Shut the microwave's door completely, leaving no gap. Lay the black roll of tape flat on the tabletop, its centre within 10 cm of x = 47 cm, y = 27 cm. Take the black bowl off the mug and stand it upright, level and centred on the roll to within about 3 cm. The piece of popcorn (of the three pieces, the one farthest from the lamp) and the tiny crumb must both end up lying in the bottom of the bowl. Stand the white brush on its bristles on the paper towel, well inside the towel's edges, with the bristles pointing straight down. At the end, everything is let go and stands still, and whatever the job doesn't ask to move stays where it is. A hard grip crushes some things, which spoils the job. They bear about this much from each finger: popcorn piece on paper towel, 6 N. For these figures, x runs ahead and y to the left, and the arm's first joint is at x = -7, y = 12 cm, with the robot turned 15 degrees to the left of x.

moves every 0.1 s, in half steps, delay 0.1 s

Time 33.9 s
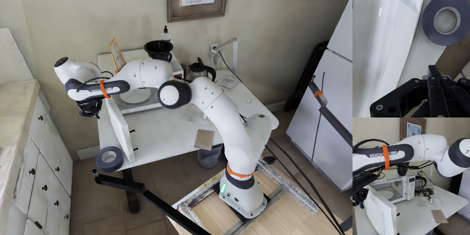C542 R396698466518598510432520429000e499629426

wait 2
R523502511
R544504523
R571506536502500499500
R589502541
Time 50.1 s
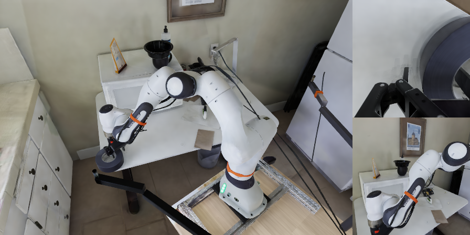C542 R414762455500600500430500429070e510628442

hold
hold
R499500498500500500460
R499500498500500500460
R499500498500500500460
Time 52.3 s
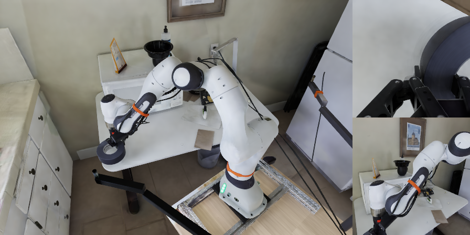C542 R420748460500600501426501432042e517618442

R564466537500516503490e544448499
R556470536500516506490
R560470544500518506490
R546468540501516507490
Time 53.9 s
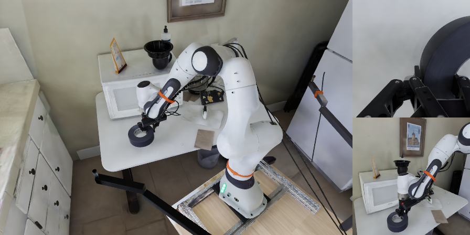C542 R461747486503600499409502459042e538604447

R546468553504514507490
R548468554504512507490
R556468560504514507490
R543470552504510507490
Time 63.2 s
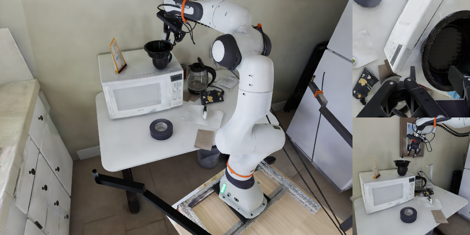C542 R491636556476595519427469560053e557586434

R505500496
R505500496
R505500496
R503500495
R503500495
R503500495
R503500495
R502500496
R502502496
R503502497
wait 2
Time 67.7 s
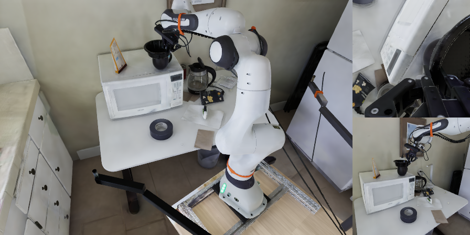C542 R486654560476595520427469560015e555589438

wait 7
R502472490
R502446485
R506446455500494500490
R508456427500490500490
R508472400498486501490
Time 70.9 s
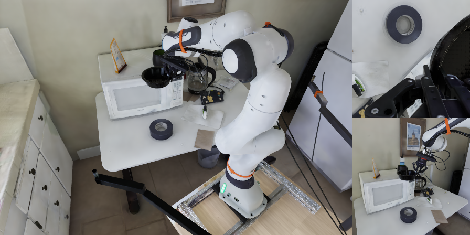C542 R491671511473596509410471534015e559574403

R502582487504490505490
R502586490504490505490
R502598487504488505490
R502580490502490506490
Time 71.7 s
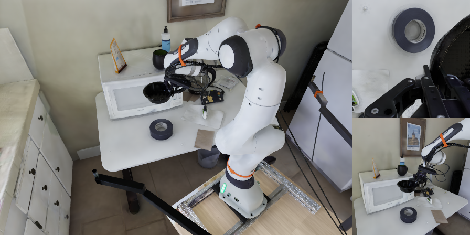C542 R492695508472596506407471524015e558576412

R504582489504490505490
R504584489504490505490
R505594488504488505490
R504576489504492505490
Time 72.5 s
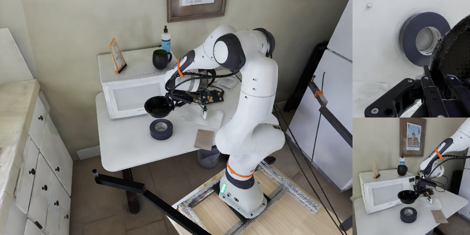C542 R492719506471596503405470513015e556582427

R506580492503494503490e488532550
R506578495504494502490
R506574498505494503490
R506572500505496503490
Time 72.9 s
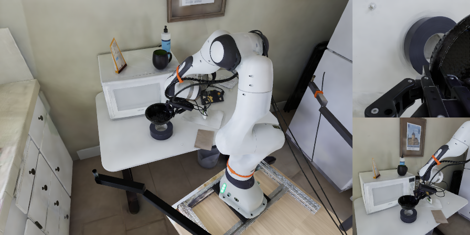C542 R493731503470595501405470509015e554587435

R507564505
R505554506
R504538507
R504530507
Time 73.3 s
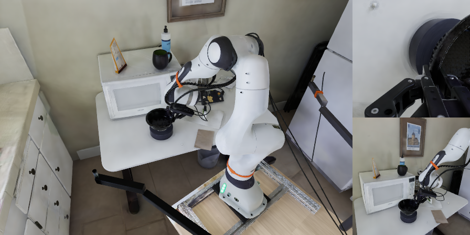C542 R493739503470595501405470508015e553591440

R505524509
R507522508
R507522508
R507522505
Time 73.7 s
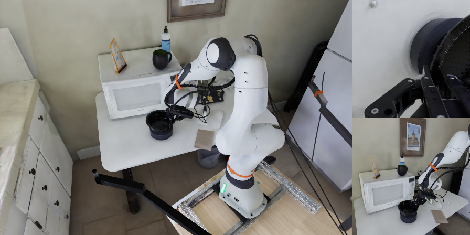C542 R492743503470595501405470508015e553594443

R507522505
R508518506
R508512506
R508506506
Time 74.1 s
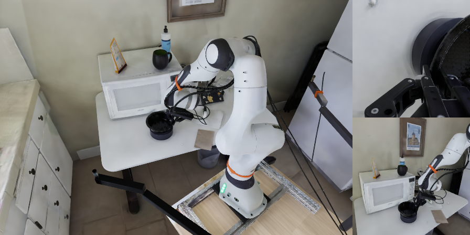C542 R492746503470595501405470508015e553596445

R510502505
R510500505
R510500502
R507502499
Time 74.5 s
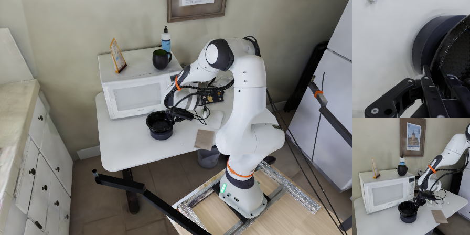C542 R493746504469595502405469508015e553596446

R506502495
R505502493
R505502493
R505502493
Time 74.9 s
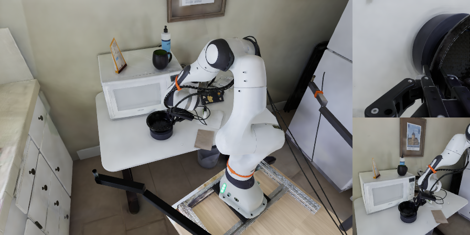C542 R493746505469595504405469508015e553596446

R503502495
R503502495
R503502495
R503502495
R503502495
R502502496499498498525
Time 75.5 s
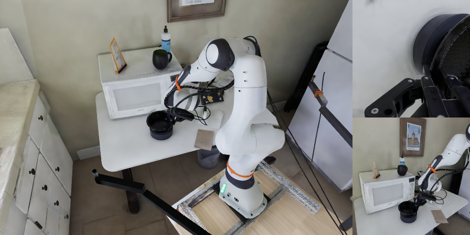C542 R493746504469595504405468508015e553596446

R502500496499498498525
R502500496499498498524
R498496504500500500514
R496494511500500500505
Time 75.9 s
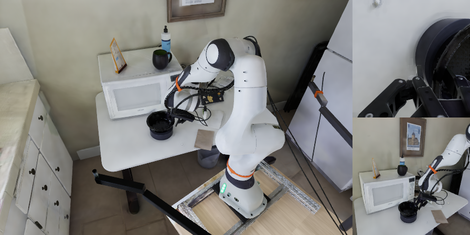C542 R494747503469595503405469507037e553596446

R496492511
R496492511
R494494508
R495496504
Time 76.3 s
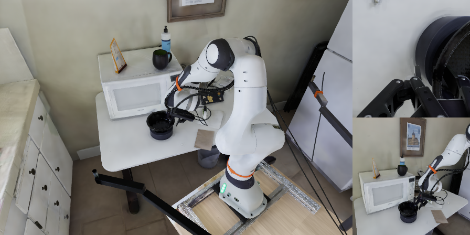C542 R494747504469595503405469508040e553596446

R497498500
hold
hold
R509472498
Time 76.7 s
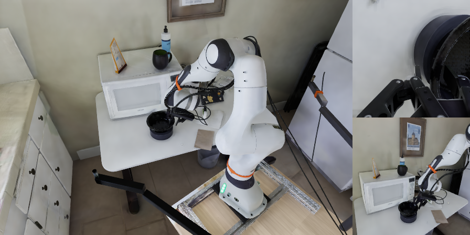C542 R493746504469595503405469507040e553596446

R519444497
R535412480500500494500
R551388458499498490500
R559410427500498482483
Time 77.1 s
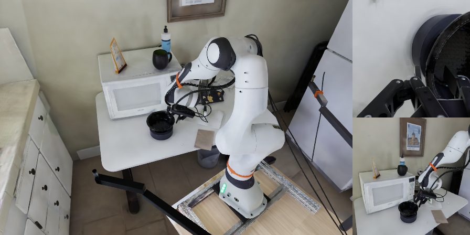C542 R494740504469595502405469506040e554592441

R559440403502496475483
R554472389501496470487
R539490405500498476500
R534520420501498477500
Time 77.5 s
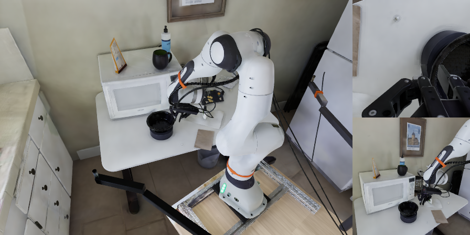C542 R501731494480598501402480503023e553583428

R531544433501498477500
R531564441501496477500
R520558456501498483500
R507562472502500490500
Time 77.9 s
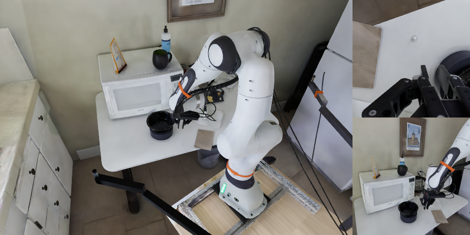C542 R506736483493600500400493500023e551582424

R501562489503500495500
R497562497
R494560500503500497500
R491554502
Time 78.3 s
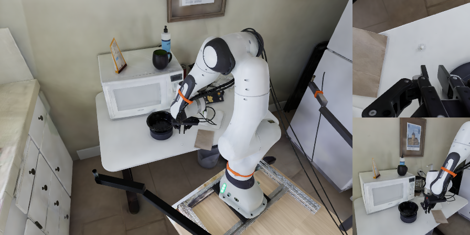C542 R508743480498600500400498499023e547585428

R488546505
R487540506503502500500
R490536506
R490534506503500500500
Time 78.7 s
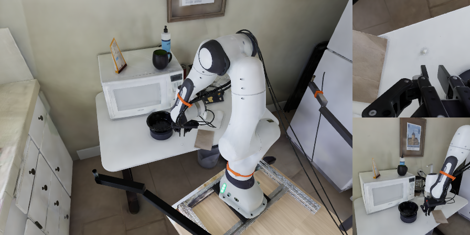C542 R508747480500600500400499499023e544587431

R490534506
R488530505
R488526505
R488520505
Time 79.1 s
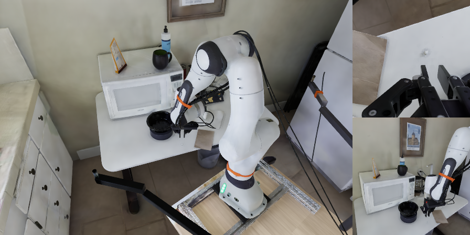C542 R508750480500600500400500498023e543589432

R490516504
R491514505
R490514504
R491514502
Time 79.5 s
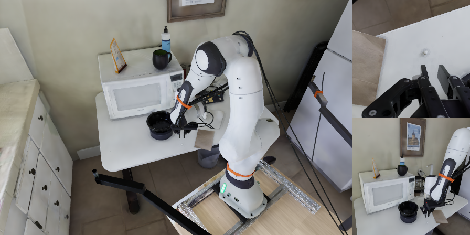C542 R508751480500600500400500498023e542590433

R493510501
R496506501
hold
hold
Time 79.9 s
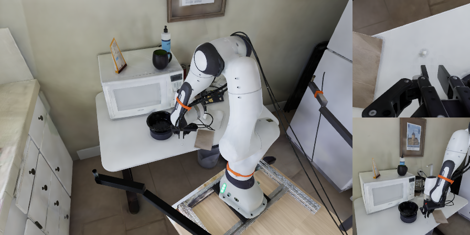C542 R507753481499600501400499499023e541591434

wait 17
R503500497
hold
hold
hold
hold
hold
R505518488
R510532478
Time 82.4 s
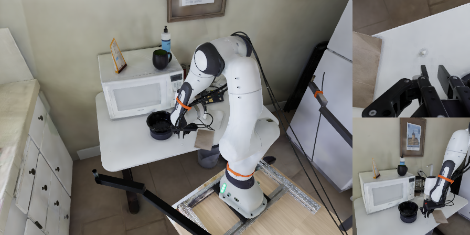C542 R507753480499600501400499499023e541591434

R512540474
R507548483
R502552493
R497550503
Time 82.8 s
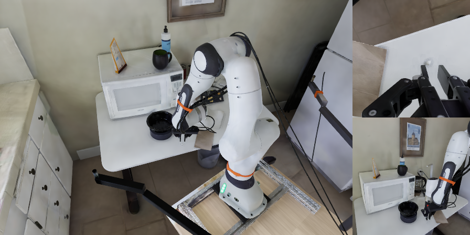C542 R509756476500600499400500499023e541592435

R495544507
R495540510
R493538514
R493536517
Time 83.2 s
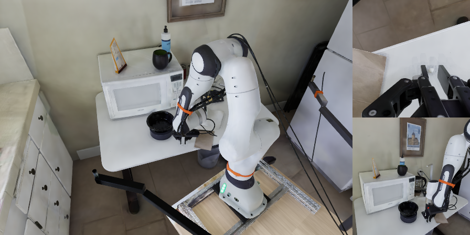C542 R509760475499600499400499499023e539594438

R493532517
R493530517
R493526517
R493524517
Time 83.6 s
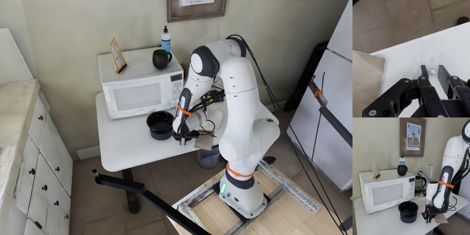C542 R509761475499600499400499499023e538596439

R493524517
R495524515
R493524514
R493524514
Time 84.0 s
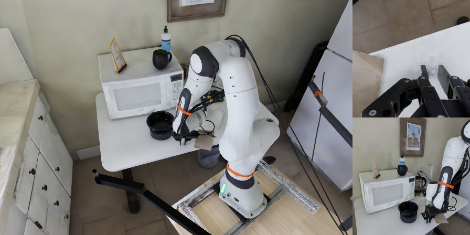C542 R509762475499600499400499499023e538597440

R493524514
R495522515
R495522515
R495520515
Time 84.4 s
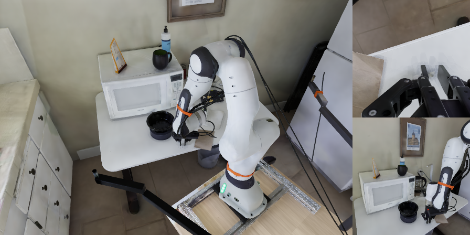C542 R509763475499600499400499499023e537597440

R495520515
R495518512
R497514508
R497508505
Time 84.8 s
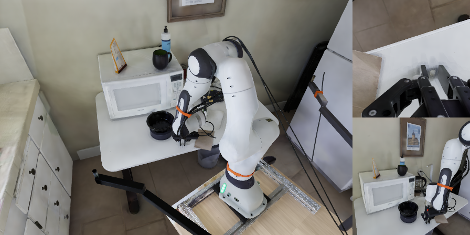C542 R509764476499600500400499499023e536599441

R500504503
R501504502
R500504500
R500504500
R502504499499500498478
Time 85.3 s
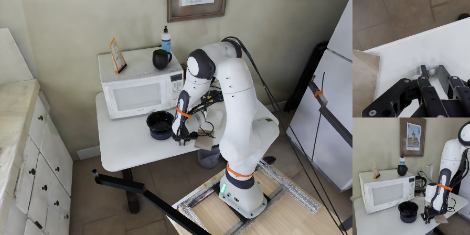C542 R508765477499600501400499499023e535599441

R502504499499500498478
R503498497499500498481
R502492493499500498491e505492496
R502492493499500498493
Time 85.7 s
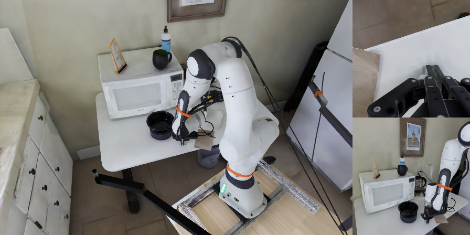C542 R508765478499600501400499499008e535599441

R502492493497500500493
R503492495497500500493
R503492495
R505492493
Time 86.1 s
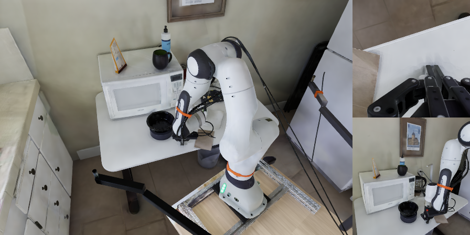C542 R508765477500600501400500498008e535599441

R506492495
R506492495
R505466493
R505438493
R503394495
R503358495
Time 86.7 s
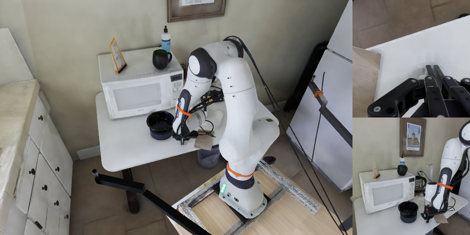C542 R508762478500600500400500499008e538597439

R497332497500504500493
R493320501500506500493
R475352514500516500493
R457390524501524502493
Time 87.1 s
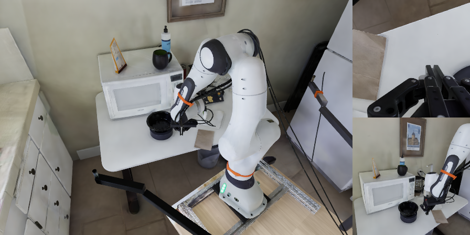C542 R507742481501600500400501501008e546585428

R444426533500530503493
R450462525497524503493
R438484533497526503493
R429498541497530503493
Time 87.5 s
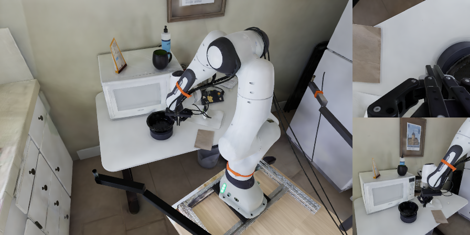C542 R502729487501600502401501513008e549581421

R416506553497534503493
R428510542494526502493
R426514549494528502493
R424514553496530501493e442540537
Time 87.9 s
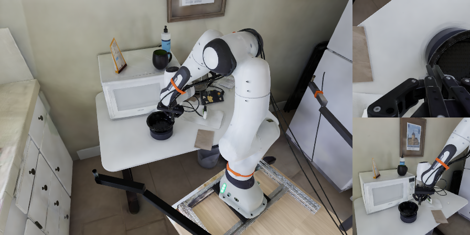C542 R493728493501600502404500526008e546583424

R415512561496534501493e438544538
R426512546496526501493
R423524546497526503493
R425538548497528503493
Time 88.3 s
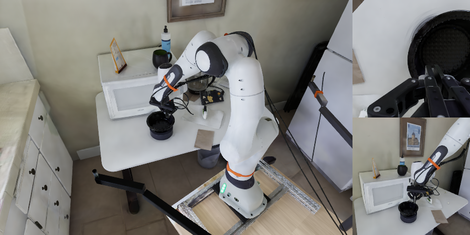C542 R485728501501600502408500540008e540588429

R427544548497528503493
R436562540496524501493
R449570526496516501493
R459572517496512501493
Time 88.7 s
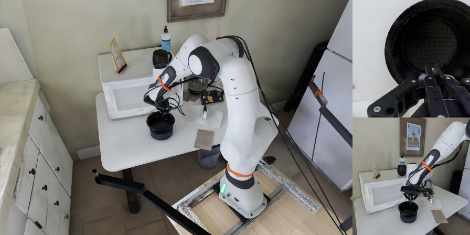C542 R478733508501600502414500551008e535594434

R465558509497508503493
R470548505498506504493
R471538504500504506493
R474534501
